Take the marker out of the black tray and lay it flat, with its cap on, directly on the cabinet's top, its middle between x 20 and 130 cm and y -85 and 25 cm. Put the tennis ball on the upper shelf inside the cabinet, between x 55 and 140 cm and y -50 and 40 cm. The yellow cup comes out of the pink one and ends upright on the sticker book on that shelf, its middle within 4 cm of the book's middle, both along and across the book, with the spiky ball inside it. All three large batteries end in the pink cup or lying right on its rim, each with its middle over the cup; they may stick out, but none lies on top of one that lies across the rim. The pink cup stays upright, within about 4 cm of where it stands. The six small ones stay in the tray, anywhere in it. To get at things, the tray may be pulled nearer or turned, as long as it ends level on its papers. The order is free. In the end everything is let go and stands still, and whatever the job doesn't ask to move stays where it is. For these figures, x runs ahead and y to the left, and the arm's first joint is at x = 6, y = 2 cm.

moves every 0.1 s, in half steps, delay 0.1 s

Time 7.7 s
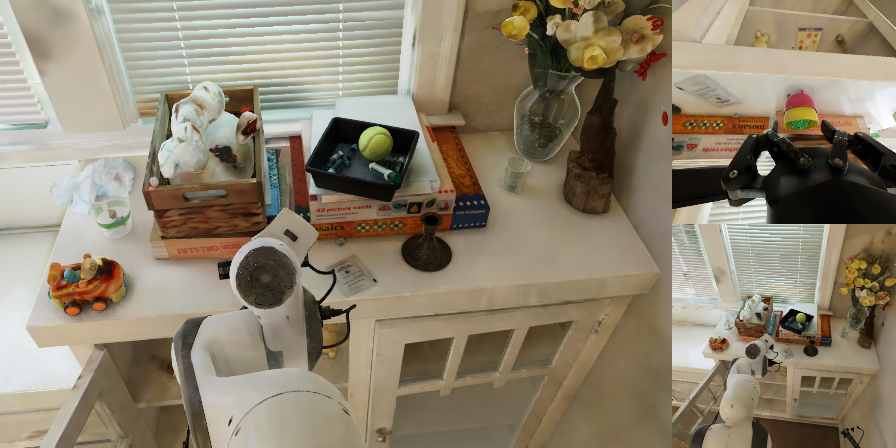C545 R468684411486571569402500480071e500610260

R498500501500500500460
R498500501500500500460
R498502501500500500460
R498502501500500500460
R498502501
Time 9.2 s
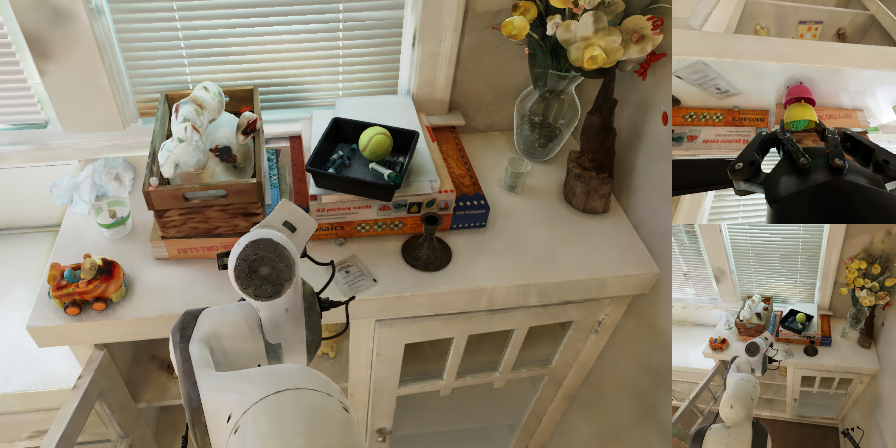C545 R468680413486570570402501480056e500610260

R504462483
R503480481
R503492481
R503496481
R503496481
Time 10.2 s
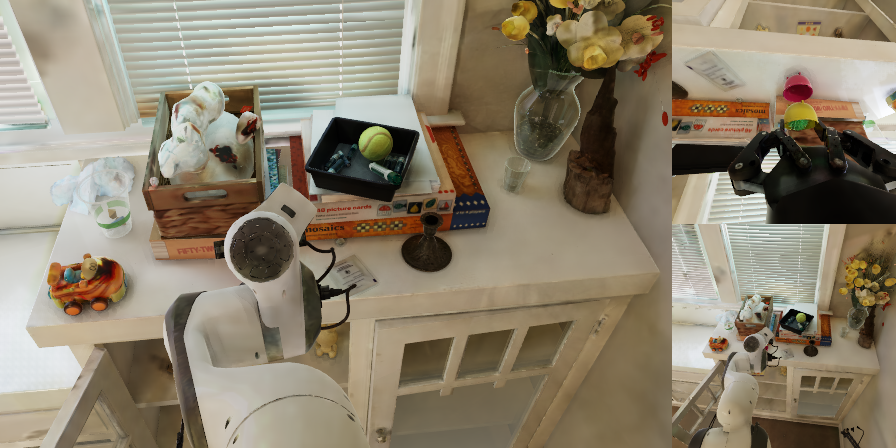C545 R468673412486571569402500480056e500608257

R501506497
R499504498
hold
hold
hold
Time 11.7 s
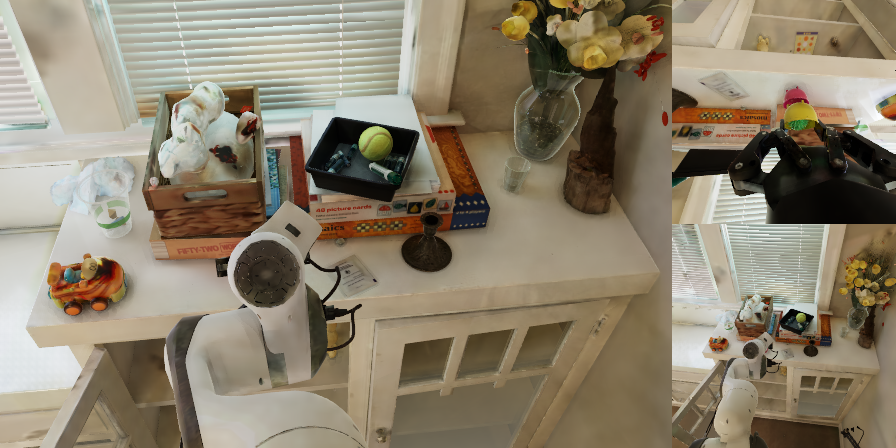C545 R470675403486572568402500480056e502606249

R528500403
R524500424
R519510422
R513522419501500497490
R511532414
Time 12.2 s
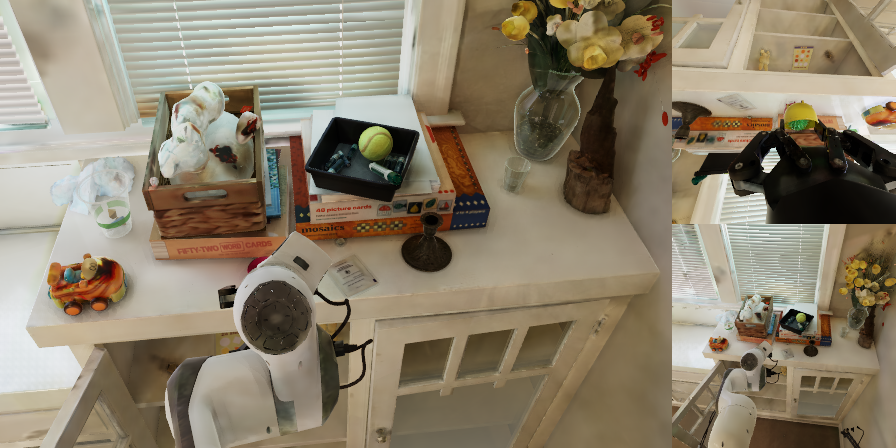C545 R473675389485572568402499479056e506604236

R497552426499498496490
R482564443
R469574459499496498490
R474556478
R471560492500498500490
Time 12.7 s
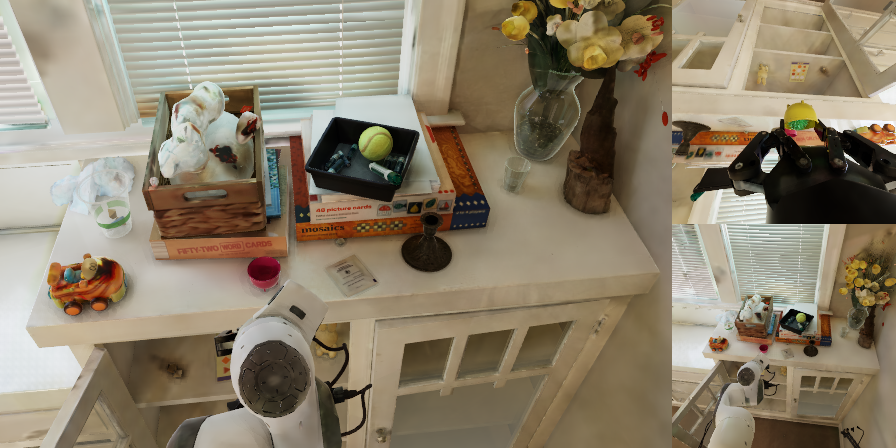C545 R471686376484573566403500476056e507604230

R467564502502496499490
R455576507500496500490
R461564509
R461568511500498500490
R460570514500496500490
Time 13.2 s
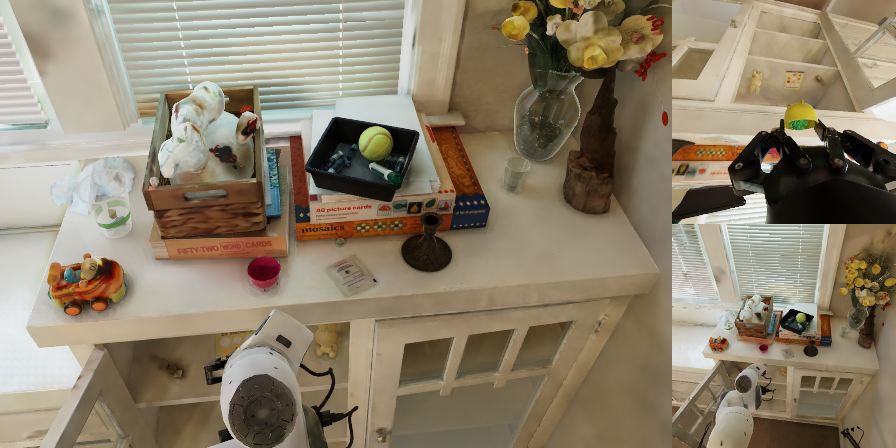C545 R465698373482574565404501472056e505604235

R458580512501496502490
R464566512
R461570511499496503490
R458574512
R451580511499494503490
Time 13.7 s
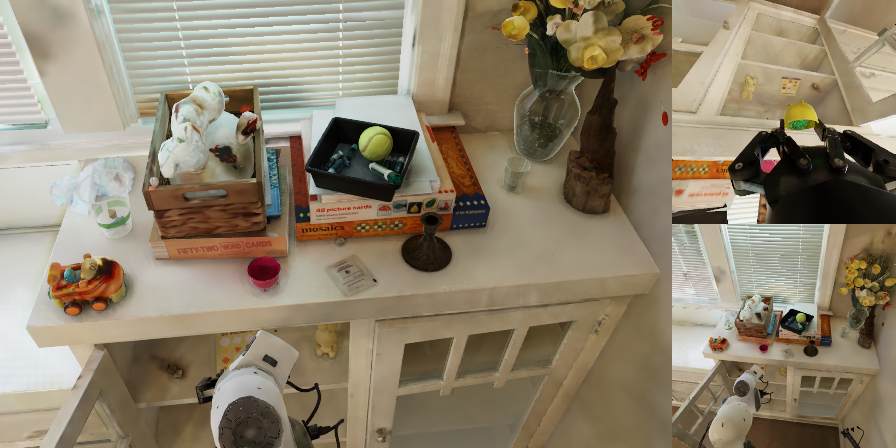C545 R460711372480575564405502469056e500605245

R459564512
R455574511e476526580
R449582512500494500490
R445588519500492500490
R462568528501494502490
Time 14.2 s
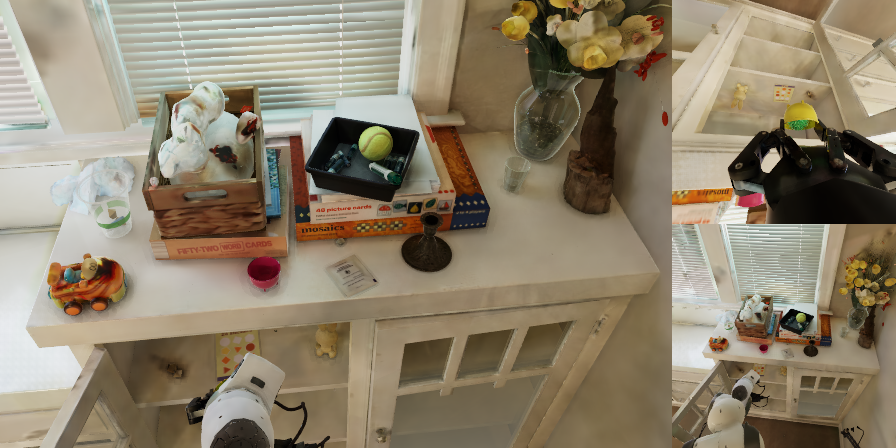C545 R454724370478575562406501466056e497608255

R463572536
R457574543501496504490
R448584544501494504490
R453568540501494504490
R459572548
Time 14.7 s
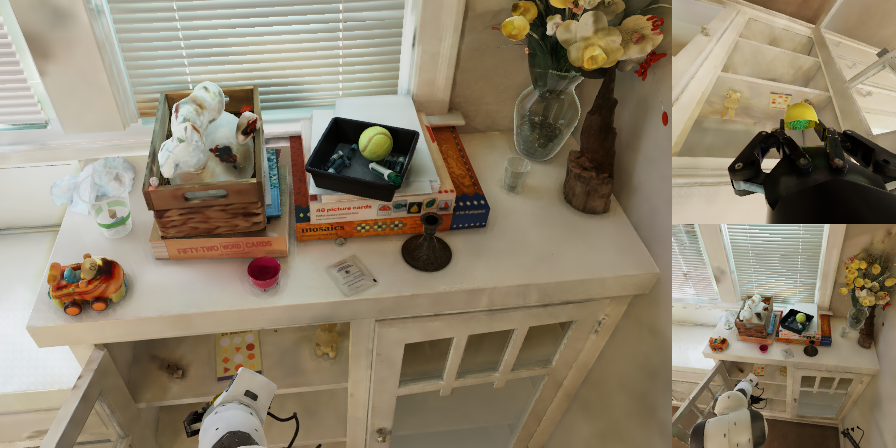C545 R450737372478576561407501464056e494614268

R462574556
R461582565e472574593
R466566556e475564574
R469570564
R471572569500504506490
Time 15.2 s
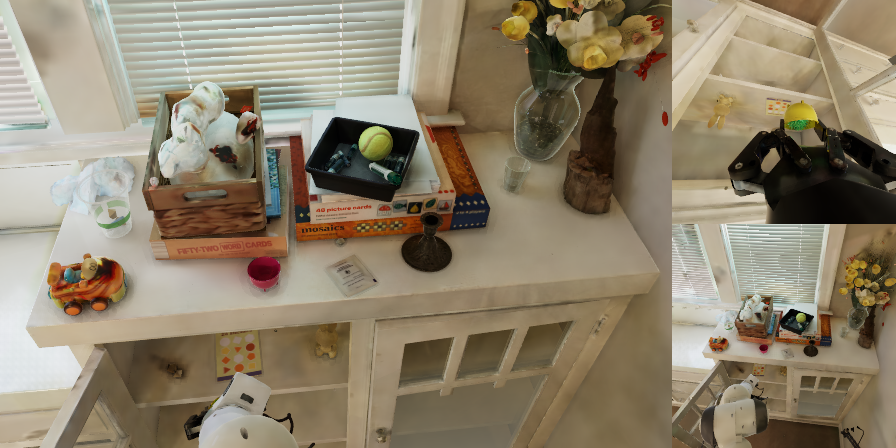C545 R447750377477577560408503461056e491623281

R472578577501504508490
R474562566503504507490
R476568570503504507490
R475572574503504507490
R476578582502504506490
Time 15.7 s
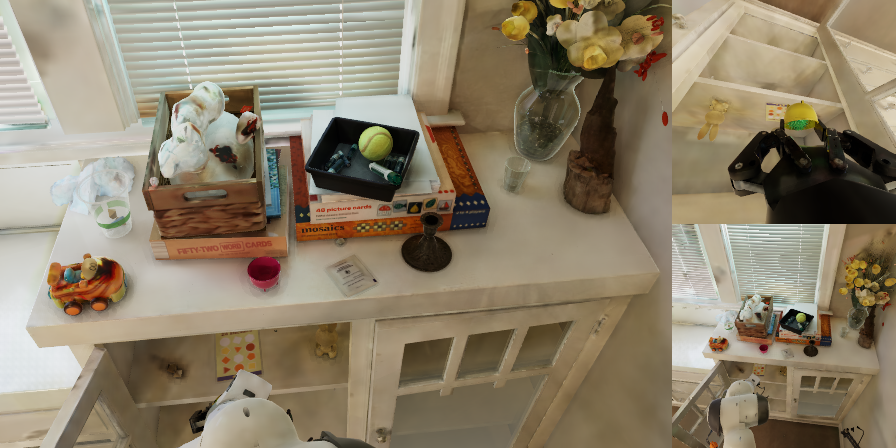C545 R446761385478577560407502463056e489633290

R478562571504504505490
R478562580505504507490
R476558587507504506490
R477560599507504506490
R479550583507502506490
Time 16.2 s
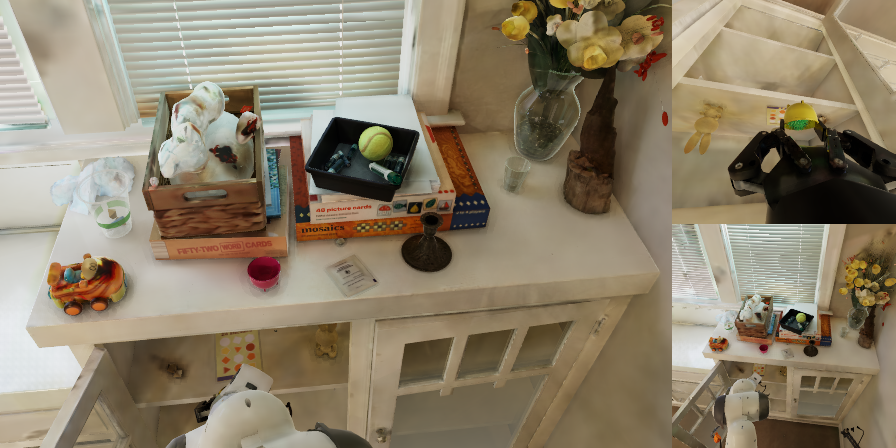C545 R445771395479576561406502466056e486644298

R477546589505502507490
R478544597507502506490
R479540609507502506490
R479534590507500506490
R481536593504502505490
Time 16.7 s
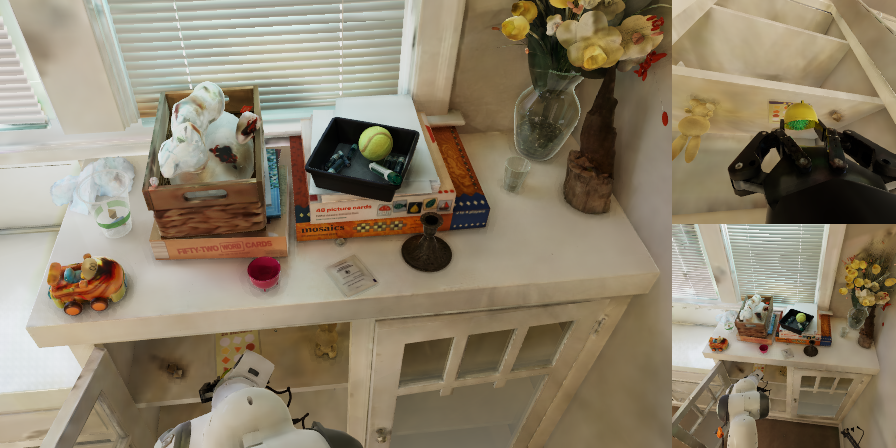C545 R444776409479573565405502468056e484655303

R481536593504504505490
R482534595504504505490
R483528578502504506490
R484528569502506506490
R487526561500508506490
